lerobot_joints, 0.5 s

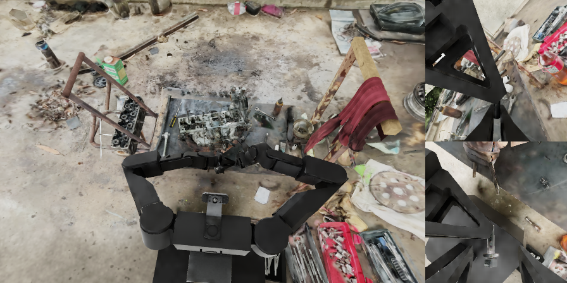R joints -92 46 83 -124 -114 -45 67, 357 -108 180, 5 38 -93, 53 -80 -29, 48. L joints 65 -32 -77 112 21 -20 -7, 364 -78 165, 12 -97 -22, -65 9 -75, 7. Camera -180 -4 1205, 54 4 -84, 9 -100 1
{"right_j1.pos": -92.0, "right_j2.pos": 45.6, "right_j3.pos": 82.6, "right_j4.pos": -124.3, "right_j5.pos": -113.9, "right_j6.pos": -45.1, "right_j7.pos": 67.3, "right_grip.pos": 48, "left_j1.pos": 65.3, "left_j2.pos": -32.2, "left_j3.pos": -76.6, "left_j4.pos": 111.7, "left_j5.pos": 21.0, "left_j6.pos": -20.1, "left_j7.pos": -7.3, "left_grip.pos": 7}

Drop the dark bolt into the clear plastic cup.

{"right_j1.pos": -91.6, "right_j2.pos": 45.2, "right_j3.pos": 82.7, "right_j4.pos": -125.0, "right_j5.pos": -113.4, "right_j6.pos": -45.4, "right_j7.pos": 67.2, "right_grip.pos": 48, "left_j1.pos": 65.3, "left_j2.pos": -32.2, "left_j3.pos": -76.6, "left_j4.pos": 111.7, "left_j5.pos": 21.0, "left_j6.pos": -20.1, "left_j7.pos": -7.3, "left_grip.pos": 0}
